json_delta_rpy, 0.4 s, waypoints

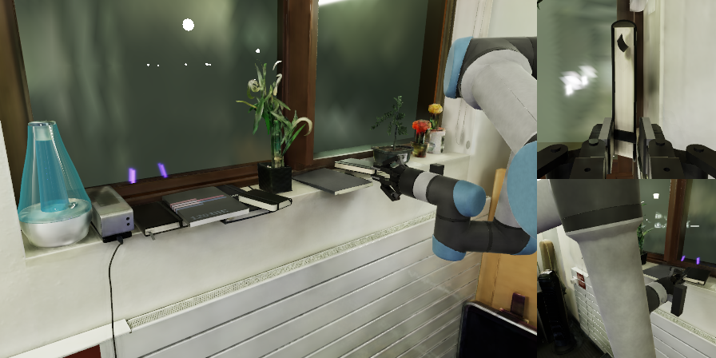R 676 -259 27, 100 -9 -1, -1 1 -100, 17. Camera -20 620 312, 79 -56 -27, -58 -82 0

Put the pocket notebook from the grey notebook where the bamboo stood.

{"arm": {"position": {"x": 1.7, "y": 0.9, "z": -6.3}, "rotation": {"roll": -0.1, "pitch": -0.1, "yaw": 0.1}, "grip": 0.00}}
